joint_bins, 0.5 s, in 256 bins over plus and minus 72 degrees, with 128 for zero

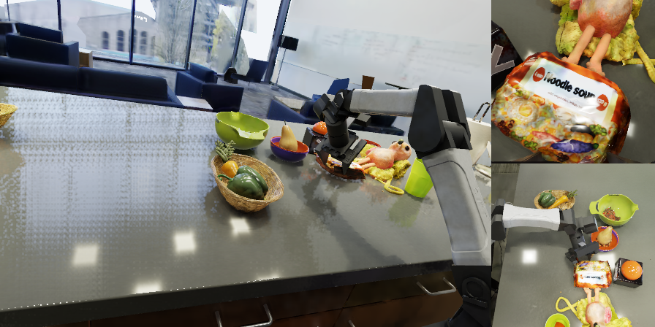R joints 2 135 121 -57 41 62, 514 -69 29, 26 -65 -71, -92 -38 2, 72. Camera -133 549 344, 83 -39 -40, -33 -92 21

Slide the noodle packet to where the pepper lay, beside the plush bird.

127 126 123 131 128 127 248
